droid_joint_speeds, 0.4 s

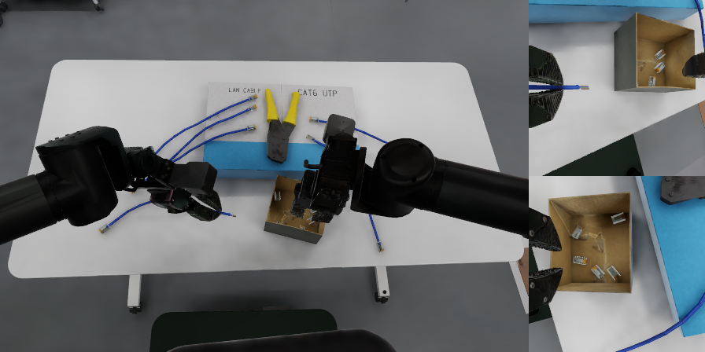R joints -76 -49 94 -114 -159 6 -78, 365 -125 108, 0 1 -100, -28 -96 -1, 21. L joints -66 52 -89 -107 21 25 -47, 392 70 70, -6 -53 -85, -97 23 -7, 4. Camera 131 20 862, 40 -7 -92, -2 -100 6

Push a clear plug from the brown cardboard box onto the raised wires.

[0.00, 0.00, 0.00, 0.00, 0.00, 0.00, 0.00, 0.78, 0.10, 0.24, 0.27, -0.82, -0.03, 0.74, 0.61, 1.00]
